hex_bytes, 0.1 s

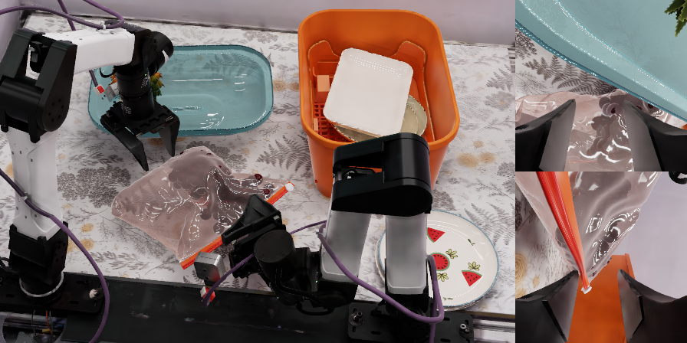R -10 1049 850, -51 18 84, -13 -98 13, 45. L -190 1079 1006, 2 100 -3, 76 1 65, 51. Camera 1145, 0 74 67, 100 0 0

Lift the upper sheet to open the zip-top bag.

8028687FF7D98087FE7D08008008008008008006D4
